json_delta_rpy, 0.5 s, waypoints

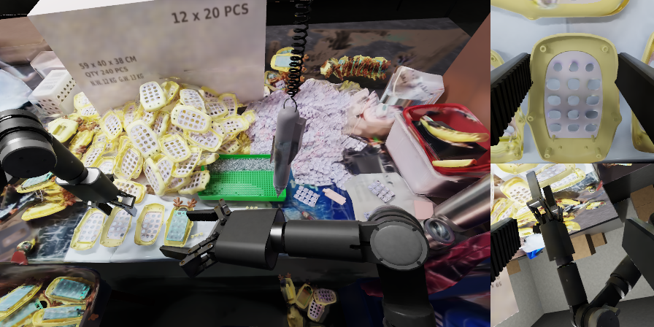R 391 110 193, 15 89 -42, -91 30 30, 72. L 498 338 21, 0 0 -100, 0 -100 0, 59. Camera 262 -34 597, 57 5 -82, 4 -100 -4

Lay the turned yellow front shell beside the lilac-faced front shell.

{"right": {"position": {"x": 0.0, "y": 0.2, "z": 0.1}, "grip": 0.99}, "left": {"position": {"x": -0.8, "y": -0.4, "z": -5.6}, "rotation": {"roll": 0.1, "pitch": 0.2, "yaw": 0.2}, "grip": 0.69}}
